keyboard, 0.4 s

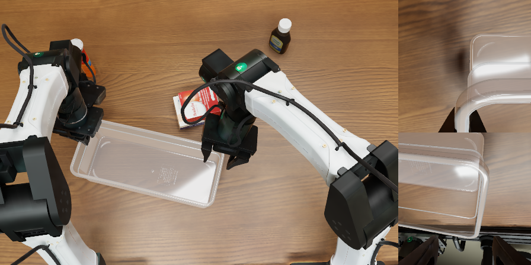R 33 772 209, -25 90 -35, 96 18 -22, 47. L -260 835 276, -4 98 -19, 97 -1 -23, 9. Camera 923, 0 94 33, 100 0 0

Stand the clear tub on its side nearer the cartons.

R> x2 L> x9
